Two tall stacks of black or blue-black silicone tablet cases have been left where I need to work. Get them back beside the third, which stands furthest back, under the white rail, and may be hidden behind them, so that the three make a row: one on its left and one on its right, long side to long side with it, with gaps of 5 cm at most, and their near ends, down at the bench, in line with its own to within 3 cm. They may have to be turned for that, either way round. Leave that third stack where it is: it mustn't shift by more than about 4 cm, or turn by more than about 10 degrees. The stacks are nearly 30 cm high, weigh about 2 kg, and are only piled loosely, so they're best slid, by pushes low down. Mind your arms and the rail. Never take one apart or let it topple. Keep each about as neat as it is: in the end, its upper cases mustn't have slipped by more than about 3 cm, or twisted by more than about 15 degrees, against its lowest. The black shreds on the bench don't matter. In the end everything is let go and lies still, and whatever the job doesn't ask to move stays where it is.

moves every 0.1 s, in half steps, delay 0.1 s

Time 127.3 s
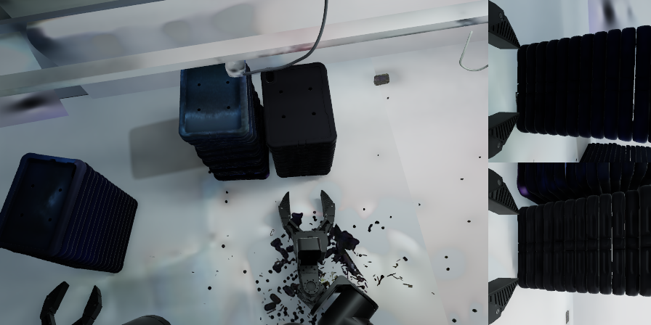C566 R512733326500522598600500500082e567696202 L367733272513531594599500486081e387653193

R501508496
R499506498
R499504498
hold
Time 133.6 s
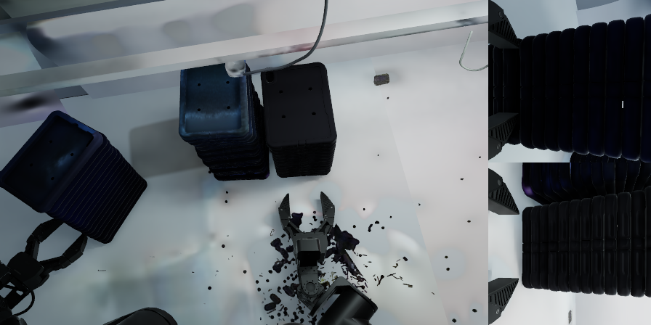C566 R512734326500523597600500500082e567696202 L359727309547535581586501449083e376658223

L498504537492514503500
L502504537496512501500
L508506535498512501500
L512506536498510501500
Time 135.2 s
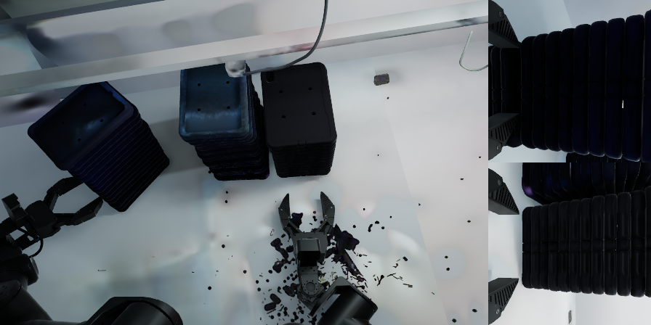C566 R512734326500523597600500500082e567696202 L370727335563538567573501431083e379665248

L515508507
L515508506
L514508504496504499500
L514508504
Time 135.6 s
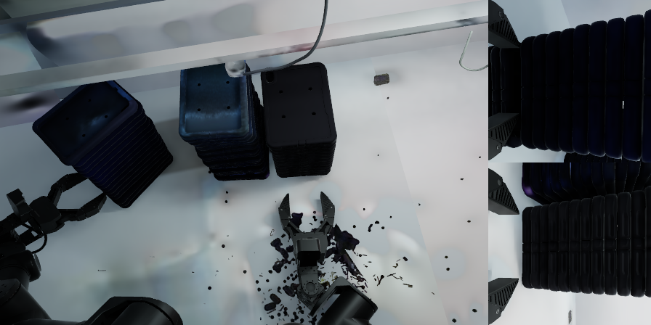C566 R512734326500523597600500500082e567696202 L372727338564538567572501431083e379664248

L514506504
L513506500
L508508497
L504508494
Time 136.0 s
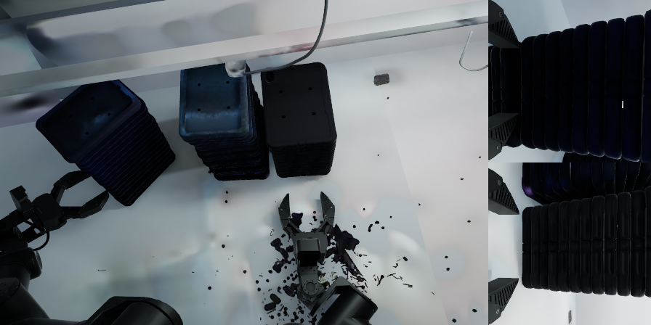C566 R512734326500523597600500500082e567696202 L373727339564538567572501431083e378663249

L504506494
L504508494
L504508494
L504506494
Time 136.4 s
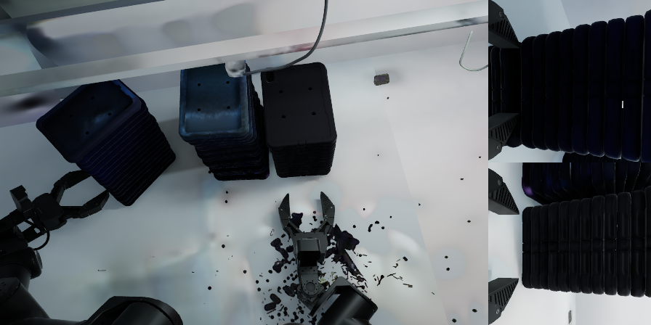C566 R512734326500523597600500500082e567696202 L373727339564538567572501430083e378663249

L504506494
L504508494
L504508494
L502506495
L502506495
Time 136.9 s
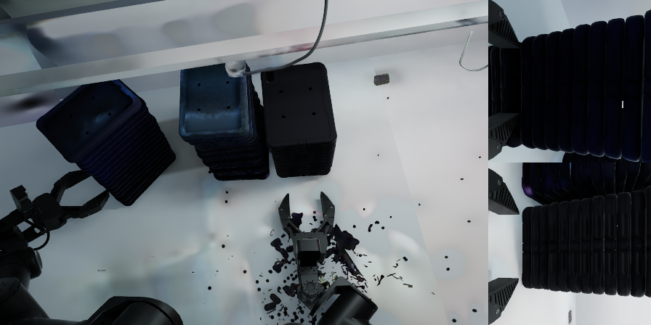C566 R512734326500523597600500500082e567696202 L373727339564538567572501430083e379663249

L504508494
L504508499
L504510505498506501500
L509512514498508501500
L512512521497506499500
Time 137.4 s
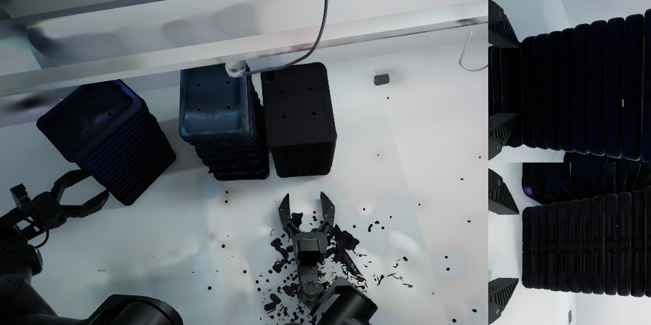C566 R512734326500523597600500500082e567696202 L374727340566539565570501429083e380665252

L519510523499506498500
L500500500500500500500
L500500500500500500500
L497504491
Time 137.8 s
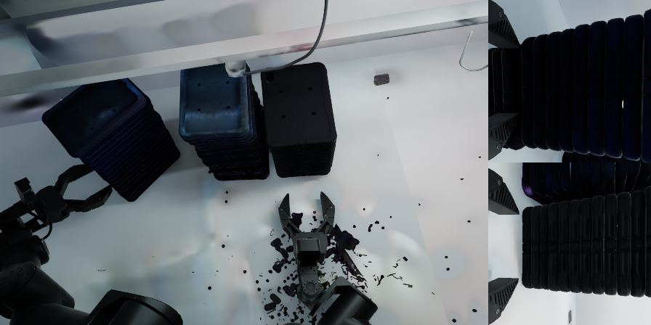C566 R512734326500523597600500500082e567696202 L375727343567538563568501427083e384668257

L497506497
L497512491
L497512491
L497514491
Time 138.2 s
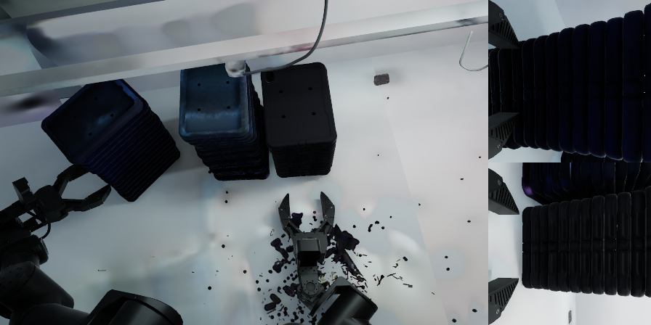C566 R512734326500523597600500500082e567696202 L375726343568537564568503427082e384668257

L498512494
L499506496
L499504496
hold
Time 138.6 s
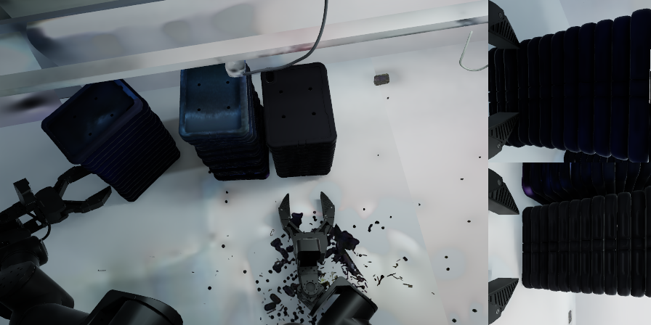C566 R512734326500523597600500500082e567696202 L375727342567538563568501426082e384668257

hold
hold
hold
L496500489500498500500
L491500480500496500500
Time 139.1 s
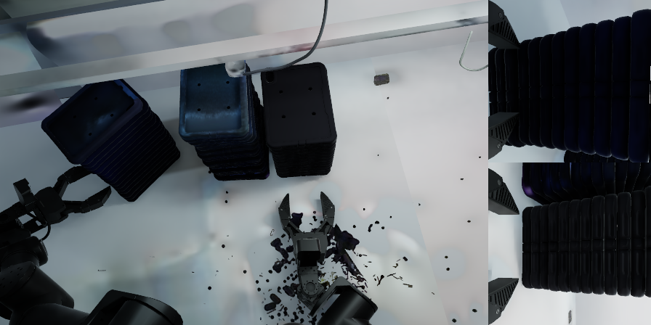C566 R512734326500523597600500500082e567696202 L375727342567538563568501427082e384668257

L496516470498496501500
L502530468497494499500
L512544473
L516548484501496497500
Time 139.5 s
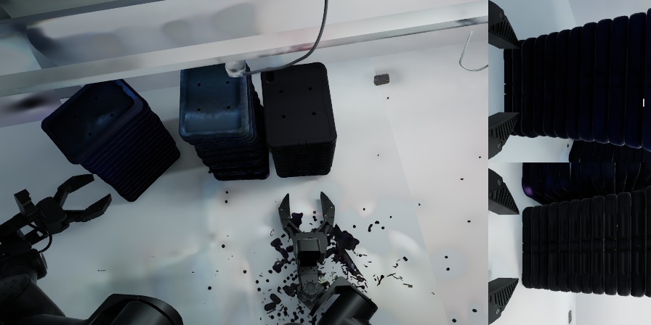C566 R512734326500523597600500500082e567696202 L374732336565539565571500429082e382668251

L516534503
L513520514
L511508513
L511506507497500499500e503502501
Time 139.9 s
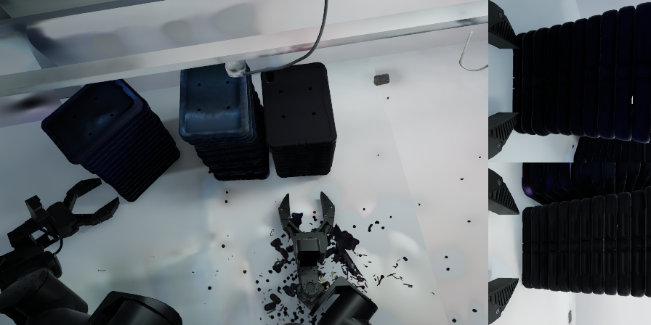C566 R512734326500523597600500500082e567696202 L377737337564537567572500431082e387674255

L514504504e496498495
L515500506499502498500e496498495
L517498507e500500500
L521496512501502496500
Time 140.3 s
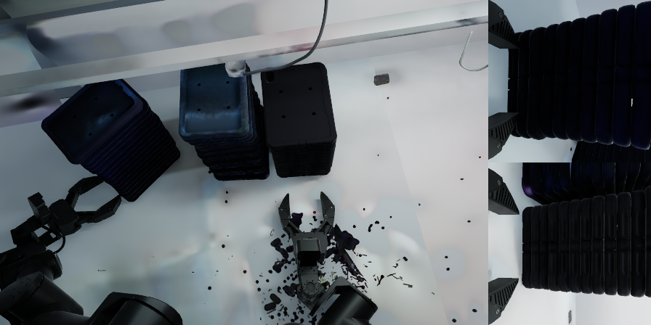C566 R512734326500523597600500500082e567696202 L378737338564537567573500431082e386673253

L522494516
L523492517503502497500
L525490517
L525488517
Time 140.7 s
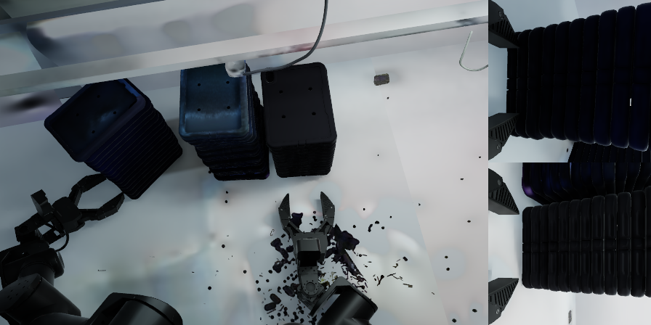C566 R512734326500523597600500500082e567696202 L380737340564536567573498431083e385673252

L525486517503504497500
L525484517505502496500e496496499
L530484513506498498500
L532484508506494498500
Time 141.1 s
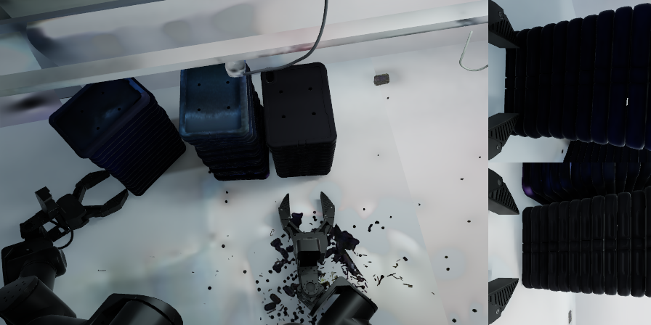C566 R512734326500523597600500500082e567696202 L383736342565535568573498432083e384672251

L537484498505492496500
L540484493505488496500
L544484491503486497500
L545484489503488497500
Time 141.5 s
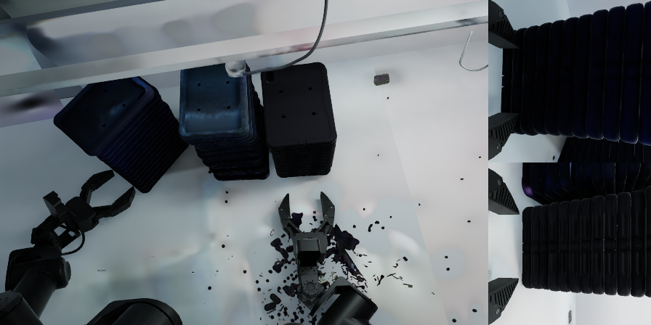C566 R512734326500523597600500500082e567696202 L388734342556532576580499441083e378665241

L549484489503488497500
L548486492503486497500
L535488490503494497500
L517490488
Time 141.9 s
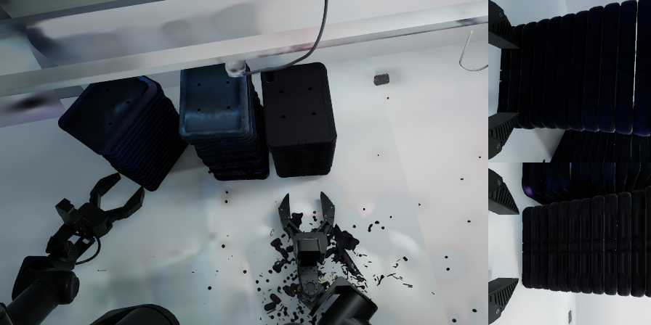C566 R512734326500523597600500500082e567696202 L394733341548531582586499450082e375659235

L496500489
L490506484
L491512486498500501500
L494514489
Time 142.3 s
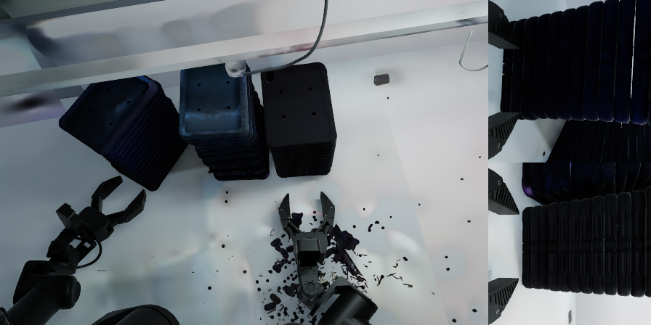C566 R512734326500523597600500500082e567696202 L395733338549530582586498449082e375659233

L495514491499500503500
L496512493
L497510499
L500512500498500501500
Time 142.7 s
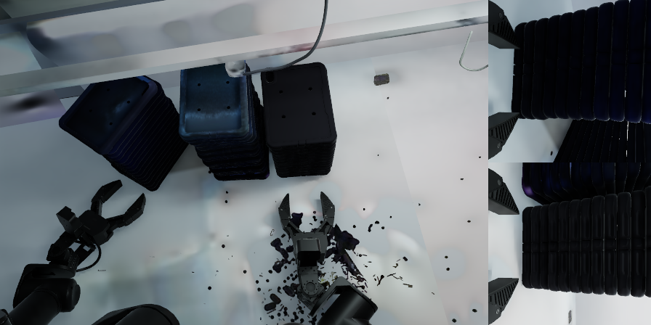C566 R512734326500523597600500500082e567696202 L394735336549531582586499449082e376660233

L501514502
L501510502
L501510497
L500508494
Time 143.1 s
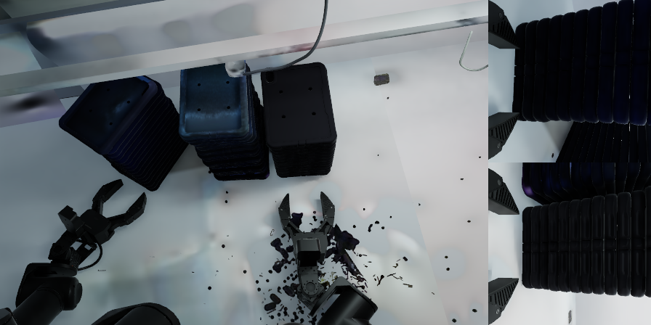C566 R512734326500523597600500500082e567696202 L394736337548531582586499449082e377662234

L500508494
L500508494
L500508494
L500508494
L500508494
L500508494
L501508496
L500508494
L500508494
L501508496
L501508496
L484506503491510505500
L467504514484518510500
L447504529482522515500
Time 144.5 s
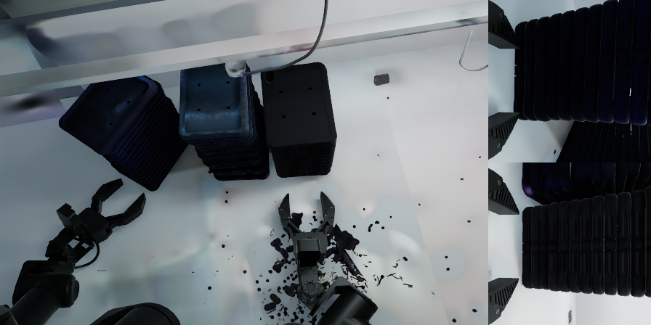C566 R512734326500523597600500500082e567696202 L393737338553534578583499444082e376661237

L440502535481526517500
L452502540484526516500
L467502539489528512500
L492502537496524508500
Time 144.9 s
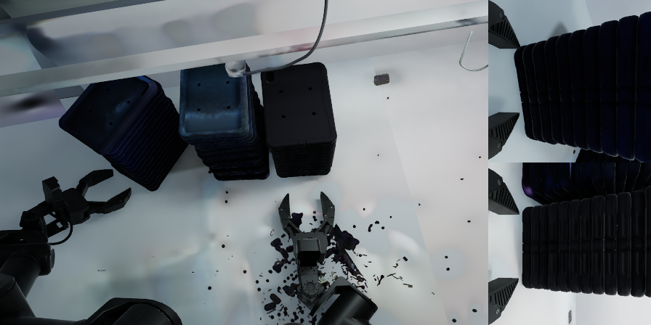C566 R512734326500523597600500500082e567696202 L385737342561548563572498431082e376659249

L507502540501516504500
L521500524502510499500
L524500519e508506512
L525498504502500499500
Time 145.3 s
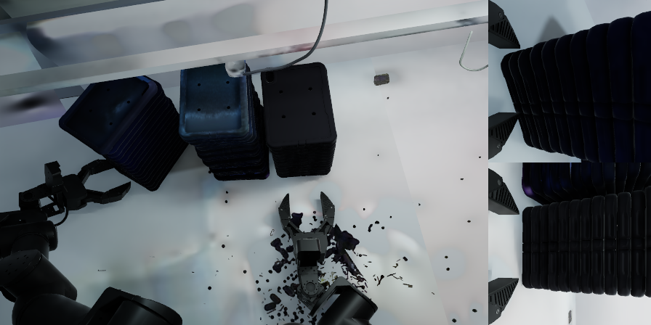C566 R512734326500523597600500500082e567696202 L385737348568551552561499421082e384667262

L526494495
L530492490503500497500
L529490492502498495500
L535488492504498494500
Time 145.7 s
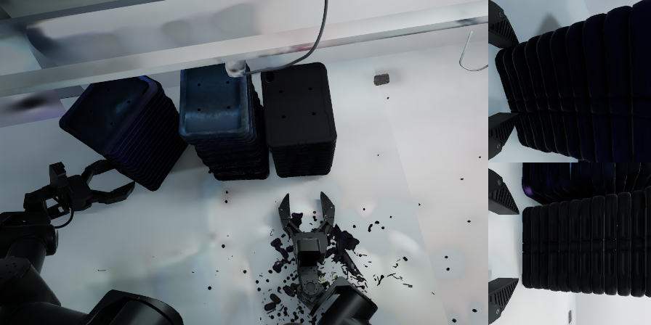C566 R512734326500523597600500500082e567696202 L388737348566551555564500423083e380663257

L538486493505498496500
L540484493505498496500
L542482492505498496500
L542482492504498494500
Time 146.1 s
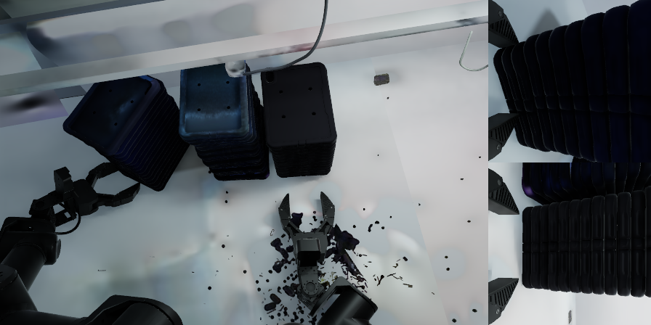C566 R512734326500523597600500500082e567696202 L391737347564549559568500427084e377658252

L544482493504498494500
L543480496505498496500
L544480498505500496500
L542478498506500494500
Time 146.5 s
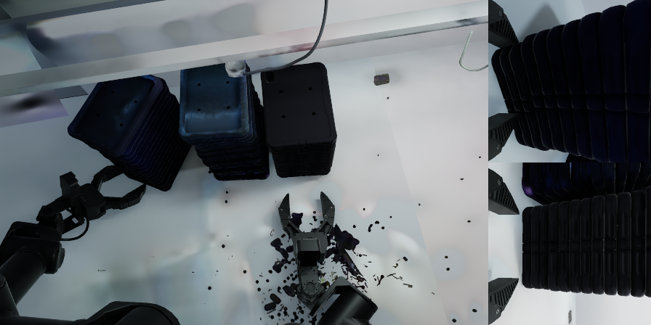C566 R512734326500523597600500500082e567696202 L396736345560548564573500431084e374653248

L542478500506500494500
L543476502507500496500
L543476502507500496500
L530482502507502496500
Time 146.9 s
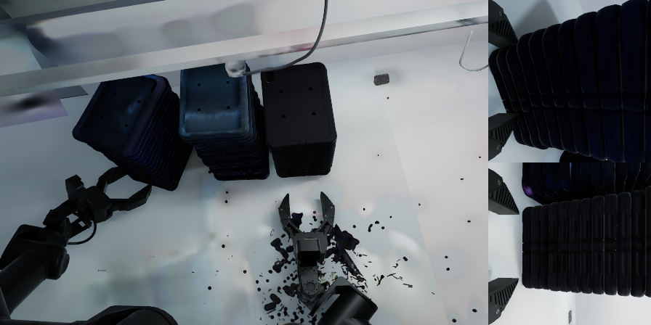C566 R512734326500523597600500500082e567696202 L400735344558546567576500434084e373651246

L518488502505504496500
L508494504505504496500
L504500501e506520494
L502504499
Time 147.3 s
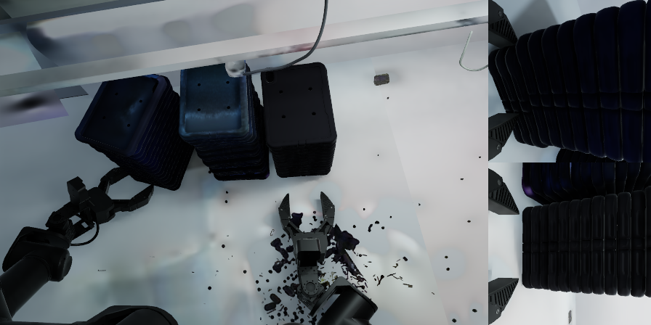C566 R512734326500523597600500500082e567696202 L401735344559544567575500434084e373652245

L500504500
L500504500
L498504501
L498504501
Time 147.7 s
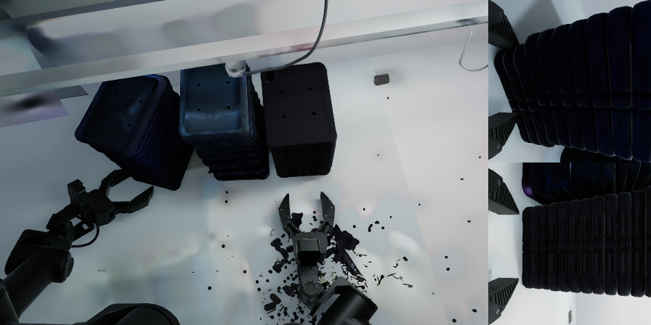C566 R512734326500523597600500500082e567696202 L401737343560544567575499434082e374655245

hold
hold
hold
hold
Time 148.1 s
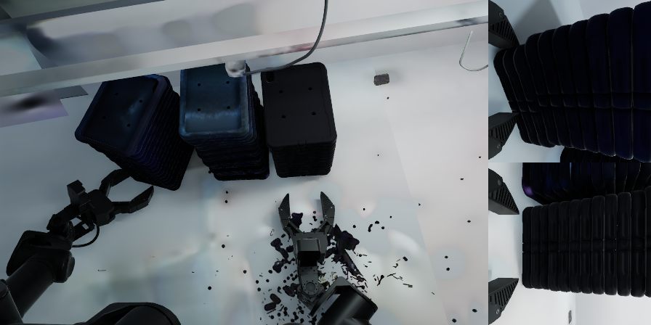C566 R512734326500523597600500500082e567696202 L400737343560543567575500433082e375657244

L500498506501500497500
L502496512505500496500
L510494511505498496500
L519492506
L525492504503498497500
